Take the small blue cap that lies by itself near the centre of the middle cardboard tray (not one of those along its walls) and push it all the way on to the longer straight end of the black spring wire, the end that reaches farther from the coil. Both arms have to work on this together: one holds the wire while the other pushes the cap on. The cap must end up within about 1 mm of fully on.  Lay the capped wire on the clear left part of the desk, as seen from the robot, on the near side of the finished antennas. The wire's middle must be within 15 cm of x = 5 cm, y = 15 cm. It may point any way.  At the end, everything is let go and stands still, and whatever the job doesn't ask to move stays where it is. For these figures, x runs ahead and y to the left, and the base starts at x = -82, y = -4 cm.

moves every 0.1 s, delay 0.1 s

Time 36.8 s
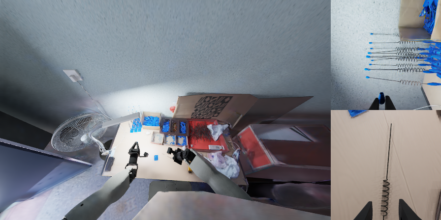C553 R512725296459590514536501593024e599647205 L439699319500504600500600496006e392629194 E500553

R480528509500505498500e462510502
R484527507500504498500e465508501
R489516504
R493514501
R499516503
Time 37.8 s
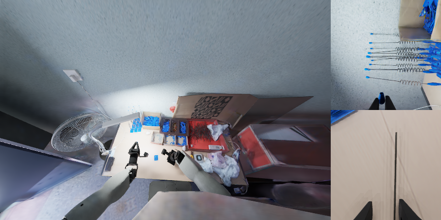C553 R504743298463592516541501591024e582652207 L439699319500504600500600496006e392629194 E500553

R499507503
R499508500
R500507501499501499500
R500504502
R500503501
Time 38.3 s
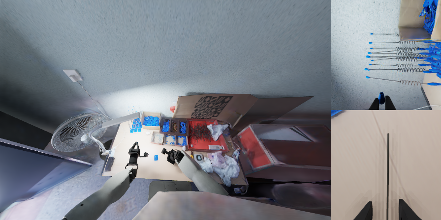C553 R504746299464592516542501591024e579652208 L439699319500504600500600496006e392629194 E500553

R500503500
R500503500
R500503500
R500503500
R500503500
R500503500
R500503500
R500503500
R500503500
R500503500
R500503500
R500501501500500500476
R500501500500500500476
R502501502501500499490
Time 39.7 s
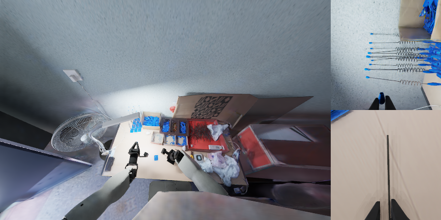C553 R503746299463592515542503591006e578652208 L439699319500504600500600496006e392629194 E500553

R503501503
R503501504
R503501503
R503501503
R503501503
R503501503
R503501503
R502501503
R503501503
R503501503
R503501503
R502501503
R502501503
R502501503
R503501503
R503501503
R503486505 L506500500
R503471507501498499499 L512500500
R500460507500497501499 L517500501500499501495
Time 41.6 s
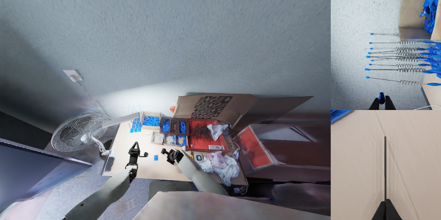C553 R502743299464592515542502591001e579652208 L439699319499504600500600496006e392629194 E500553

R502473506 L514500500e513508494
R503476510500495500499 L520499501e517511493
R503471511498492500499 L526500499
R504463519498490501499e516496524 L533503497499500501495
R505471522501495500499e507498517 L524502498
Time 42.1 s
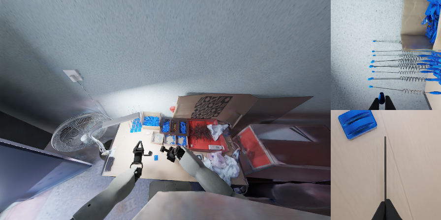C553 R502729300461592508532505595001e586651213 L448699320498504600499600496006e399634193 E500553

R503473521501494500499 L522498502501499500495e518511497
R500470515498490501499 L524497504e521512497
R503467517497488501499 L532500501500498500495
R506472522500493500499 L527503497
R505470525501493500499e505495524 L525501499
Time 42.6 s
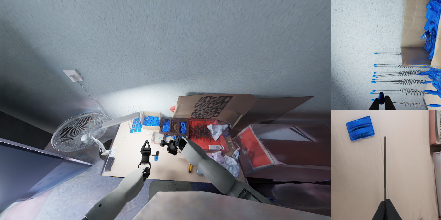C553 R503716309460592500518507598001e591649225 L461698320497503600498600497006e407639193 E500553

R502469517498491501499e503494524 L524500501500500502495
R499472513498491501499 L524499503e522510497
R499474514499492501499 L524498502e523510494
R502479514500495501499 L521501498
R503487509 L519505495
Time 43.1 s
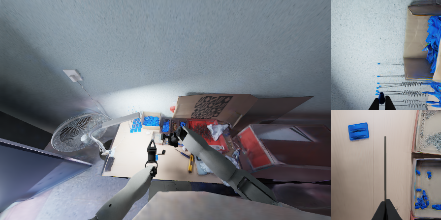C553 R504704317460591493505509599001e594646236 L472697322497502600497600498006e416643192 E500553

R501493503499498500499 L514503497
R500496498 L511501499
R499496499e495502498 L509501499e516505493
R501495502500498501499e495502498 L509501500500499500495e517505491
R500495502 L510502498
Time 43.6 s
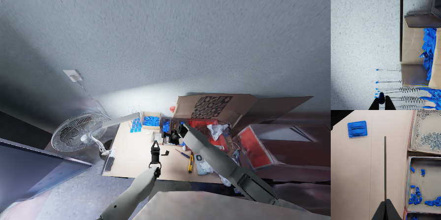C553 R506701319461592493502509600001e594645239 L477697321497502600496600498006e420645192 E500553

R497496497 L512504495
R497496497 L508502497
R498497498 L504502498e508501494
R498497498 L501502498e507501494
R498498498 L501503497
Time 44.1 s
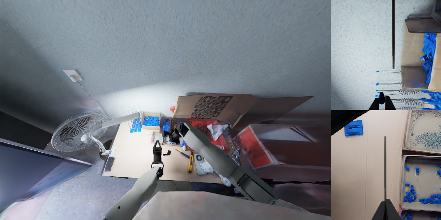C553 R506701320461592493502508600001e594645239 L480697322495502600497600498006e425646190 E500553

R498498498 L503503496
R498498497 L502503497
R498498498 L501502498
R498498499 L501502498
hold
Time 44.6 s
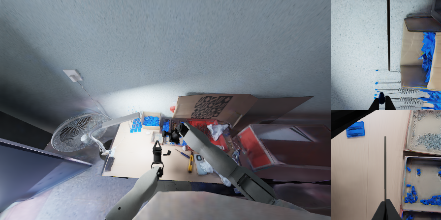C553 R506700320460591492501509600001e594645239 L481698321495502600497600497006e426646190 E500553

hold
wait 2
R499500500500499500499 L502500500499501499495
R498499500500498501499 L504501500499502498495
R498499501501498501499 L504501500500502497495
R499499503502498501499 L503500501500502496495
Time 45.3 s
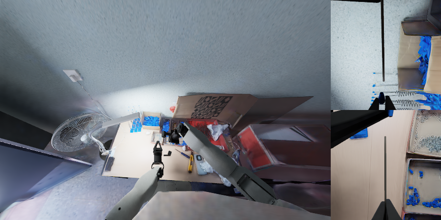C553 R505700319459591491500510600001e594645239 L482699320498504600498600496006e426646189 E500553

R499499503502498501499 L503500501500502496495e505501495
R499499503502498501499 L503500501500502497495e505501495
R500500503 L502500499
R500500502e497501498
R501500502e497501498
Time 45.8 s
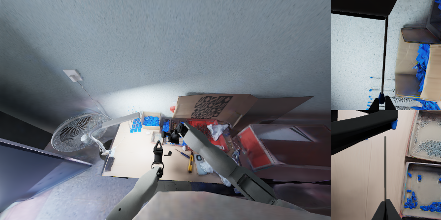C553 R504700319458590491496508600001e594645239 L484699321501504600503600496006e427646188 E500553

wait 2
R502501501
hold
L500499501
R501501502 L501498501501500499495
R501501503501500500499 L501498501
R501501503 L501497501
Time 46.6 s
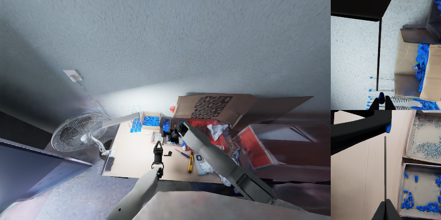C553 R504699320458590492496507600001e593645239 L484699320501504600504600496006e427646188 E500553

R501500502 L501498500
hold
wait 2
L501498500501501500495
R500501502501501499499 L501497500
L501498501
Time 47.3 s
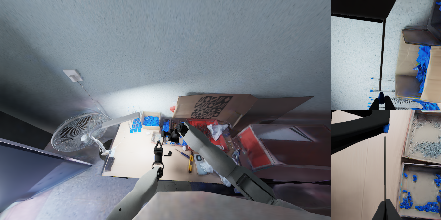C553 R504699321458590493496506600001e593645239 L484698320501503600504600497006e427646188 E500553

hold
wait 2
R499500498 L500500500
R499499498500499501499
R499499498
R499500497499499501499 L500501500
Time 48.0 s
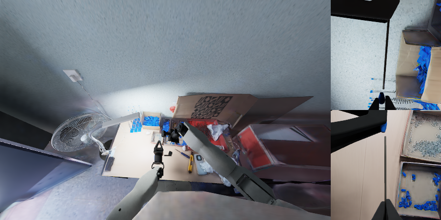C553 R504699321458591494496505600001e593645239 L484698320502503600504600497006e427646188 E500553

R500500498
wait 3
R500499501
R501500502501500499499 L500501500499500499495
R501500502
hold
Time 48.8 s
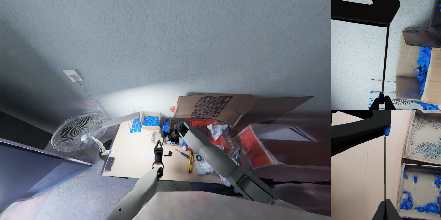C553 R504699320458590493496506600001e593645239 L485698320502503600504600497006e427646188 E500553

hold
hold
L499501500
R500500502 L500502500
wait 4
L501499500
R500500500501500501499 L502499500500501499495
R499499500 L502498500501501498495
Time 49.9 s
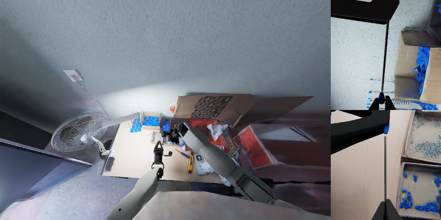C553 R504700320458590493496506600001e593645239 L485699320502503600505600497006e427646188 E500553

L502498500
L501499500
L501499500
L501498500
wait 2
R499499498499499500499
R499499498
R499499498 L500499500
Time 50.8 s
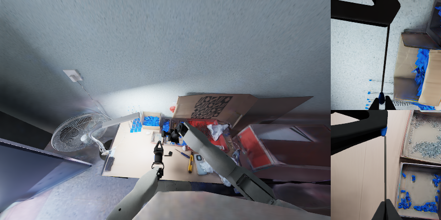C553 R504700320458590493495506600001e593645239 L485699320503503600507600497006e427646188 E500553

hold
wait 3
L501499500500498503495
L502499500500496506495
L503500500500495507495
L506500499500495506495
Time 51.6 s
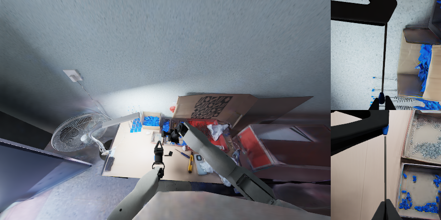C553 R504699320458590493495506600001e593645239 L485698320498502600500600498006e429647188 E500553

L506500501500497503495
L507500501e515502494
L507500501e515502493
L507500499
R499500498 L506501498
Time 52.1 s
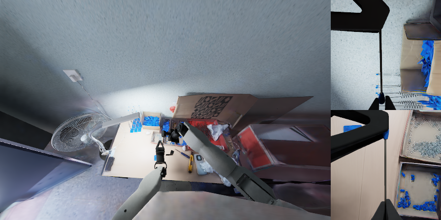C553 R504699321458591494496505600001e593645239 L486698321495502600496600497006e434648187 E500553

L504501499
L503500500e508501496
L502500500e508501496
L504501499
L502501499
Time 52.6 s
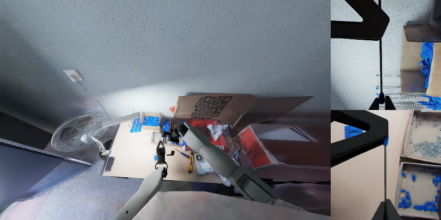C553 R504699321458591493495505600001e593645239 L487698320495502600496600498006e436648186 E500553

hold
L502501499
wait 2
R502495500499500501539
R504491500499500501539
R514481502501500500529 L497500500498500500495
R524474503502501499509 L492500500497499500495
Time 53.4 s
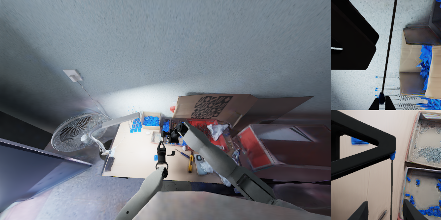C553 R502696319456589491493507600035e594645239 L489698320496503600497600497006e436648185 E500553

R525480504 L492499500e501498492
R530489499 L486503497494500500495e495496489
R534493490 L482504495490500500495
R535492485 L481501494491501500495
R540497486 L476502496490501500495
